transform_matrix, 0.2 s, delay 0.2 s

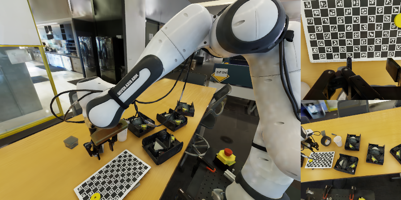R 525 291 140, -6 -3 -100, 1 100 -3, 57. Camera 117 462 603, 59 -68 -42, -74 -67 4
matrix: -0.998 0.006 -0.063 0.525 0.007 1.000 -0.025 0.291 0.063 -0.025 -0.998 0.140; gripper: 0.057

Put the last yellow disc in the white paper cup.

matrix: -0.997 0.027 -0.073 0.484 0.027 1.000 -0.006 0.353 0.073 -0.008 -0.997 0.119; gripper: 0.056
